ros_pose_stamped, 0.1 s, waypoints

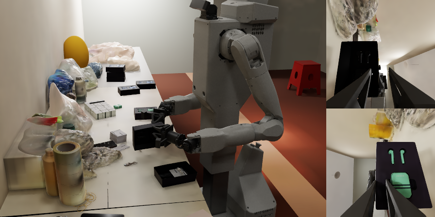R 416 42 171, 63 77 -10, -3 -10 -99, 24. L 443 136 180, 56 -82 9, 0 10 99, 42. Camera 976 1692 897, -33 -88 -34, -94 35 0
right_pose: {position: {x: 0.4161, y: 0.0416, z: 0.1709}, orientation: {x: -0.704, y: 0.234, z: -0.238, w: 0.627}}
right_gripper: {position: 0.0238}
left_pose: {position: {x: 0.4428, y: 0.1360, z: 0.1800}, orientation: {x: 0.639, y: 0.218, z: 0.198, w: 0.710}}
left_gripper: {position: 0.0417}

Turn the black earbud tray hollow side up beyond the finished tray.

right_pose: {position: {x: 0.4157, y: 0.0416, z: 0.1710}, orientation: {x: -0.706, y: 0.233, z: -0.241, w: 0.624}}
right_gripper: {position: 0.0000}
left_pose: {position: {x: 0.4413, y: 0.1213, z: 0.1762}, orientation: {x: 0.641, y: 0.222, z: 0.199, w: 0.708}}
left_gripper: {position: 0.0419}
